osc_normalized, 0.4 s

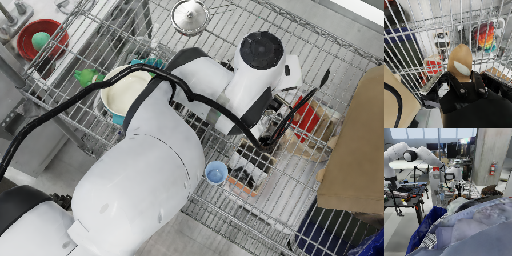R 792 -77 19, 15 -1 -99, 7 100 0, 49. Camera 422 -152 953, 24 16 -96, 55 -83 0

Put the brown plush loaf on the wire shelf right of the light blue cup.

[-0.058, -0.053, 0.413, 0.001, -0.004, 0.003, 0.79]
